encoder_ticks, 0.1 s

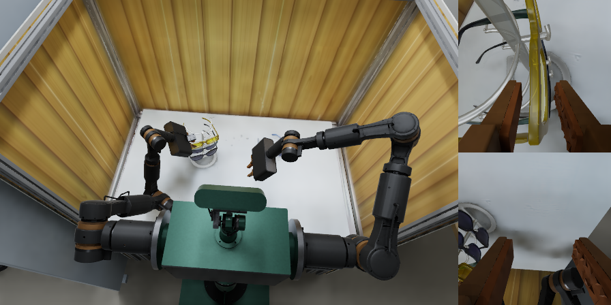R joints 25 79 145 108 114 -31 -15, 333 -69 241, 0 42 -91, -100 -8 -3, 32. L joints -117 -107 117 -127 -12 122 31, 478 188 193, 39 -48 -79, -90 -37 -22, 19. Camera -179 0 1198, 53 2 -85, 7 -100 2
2338,2946,3697,3280,3340,1690,1874,32,722,825,3385,602,1915,3434,2397,19

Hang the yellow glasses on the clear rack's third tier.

2338,2946,3697,3280,3340,1690,1874,32,688,818,3374,579,1897,3488,2379,23
